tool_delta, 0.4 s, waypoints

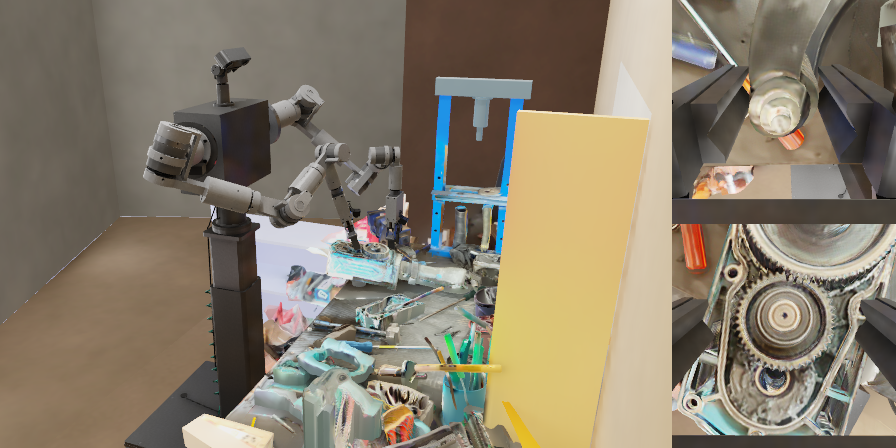R 69 766 1910, 33 94 10, 10 7 -99, 74. L 211 825 2018, 0 100 0, -38 0 -93, 37. Camera 925, 0 34 94, 100 0 0

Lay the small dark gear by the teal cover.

R496500506500500500500 L500500500500500500463
